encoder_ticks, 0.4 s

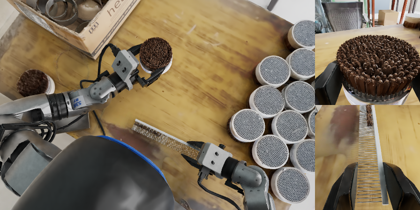R joints -17 -53 36 -3 22 -11 57, 170 -65 37, -7 86 -50, 100 9 2, 30. L joints -16 57 -43 -6 -46 -21 21, 324 129 82, 93 -34 -12, -34 -94 1, 70. Camera 107 -13 700, 18 11 -98, 52 -86 0
1856,1450,2455,2015,2299,1920,2700,30,1868,2697,1555,1975,1520,1814,2283,70

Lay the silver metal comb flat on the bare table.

1808,1349,2307,1907,2418,2032,2624,0,1868,2698,1555,1975,1520,1814,2283,29
